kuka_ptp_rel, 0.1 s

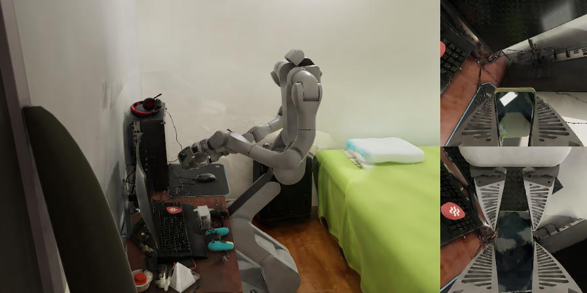R joints -114 -30 -25 -123 -37 -28 -11, 496 -154 221, 95 10 -28, 29 -52 80, 75. L joints 83 14 27 -111 -101 21 49, 526 -112 237, 56 -59 -58, 29 -51 81, 77. Camera 549 1780 1007, -11 -93 -34, -99 11 0

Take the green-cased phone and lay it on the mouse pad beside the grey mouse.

R: GRIP(67.5)
L: GRIP(71.8)
